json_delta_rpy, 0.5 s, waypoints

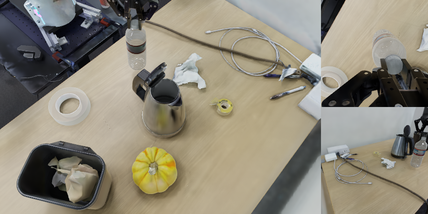R 424 31 230, -3 -2 -100, 83 55 -4, 27. Camera 825 -312 743, -30 34 -89, 75 66 0

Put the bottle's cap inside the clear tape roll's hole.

{"arm": {"position": {"x": -9.7, "y": -7.6, "z": -30.0}, "rotation": {"roll": 1.3, "pitch": -1.4, "yaw": -3.0}, "grip": 0.00}}
